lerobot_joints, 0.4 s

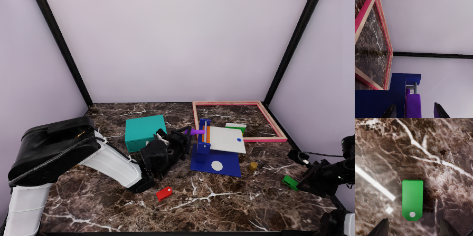R joints -28 66 31 -48 -19 -71, 180 -446 50, 26 22 -94, 64 -77 0, 58. L joints -63 124 55 73 -27 -92, 319 -39 159, 82 -57 5, 1 10 99, 42. Camera -89 1 581, 76 1 -65, 0 -100 -1
{"right_j1.pos": -28.0, "right_j2.pos": 66.4, "right_j3.pos": 31.3, "right_j4.pos": -48.2, "right_j5.pos": -18.9, "right_j6.pos": -71.0, "right_grip.pos": 63, "left_j1.pos": -62.6, "left_j2.pos": 124.0, "left_j3.pos": 55.5, "left_j4.pos": 72.5, "left_j5.pos": -27.3, "left_j6.pos": -92.3, "left_grip.pos": 46}

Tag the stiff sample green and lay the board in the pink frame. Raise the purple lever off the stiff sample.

{"right_j1.pos": -27.4, "right_j2.pos": 66.3, "right_j3.pos": 30.8, "right_j4.pos": -47.8, "right_j5.pos": -18.5, "right_j6.pos": -70.3, "right_grip.pos": 64, "left_j1.pos": -62.6, "left_j2.pos": 124.0, "left_j3.pos": 55.5, "left_j4.pos": 72.5, "left_j5.pos": -27.3, "left_j6.pos": -92.3, "left_grip.pos": 46}
